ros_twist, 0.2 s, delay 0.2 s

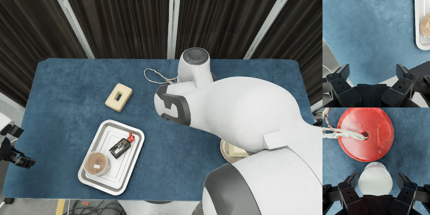R 551 -91 30, -2 -1 -100, -26 -97 2, 72. L 307 444 150, 0 0 -100, -44 -90 0, 85. Camera 208 -16 859, 37 3 -93, 4 -100 -1

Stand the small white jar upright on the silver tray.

right_twist: {linear: {x: -0.002, y: -0.001, z: -0.001}, angular: {x: 0.01, y: 0.02, z: -0.01}}
right_gripper: {position: 0.007}
left_twist: {linear: {x: 0.000, y: 0.000, z: 0.000}, angular: {x: 0.00, y: 0.00, z: 0.00}}
left_gripper: {position: 0.085}
